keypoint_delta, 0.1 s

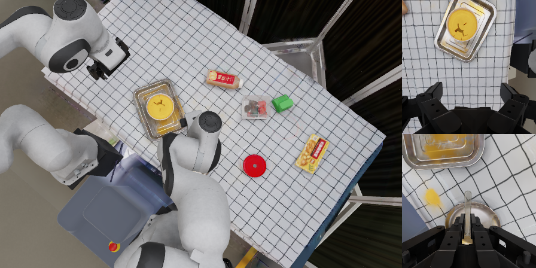R -36 1097 160, -18 98 -7, 93 20 31, 8. L -296 887 398, -1 100 1, -67 0 -75, 85. Camera 1202, 0 98 19, 100 0 0

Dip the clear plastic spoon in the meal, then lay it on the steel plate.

R505538484515501483501497477 L500500500
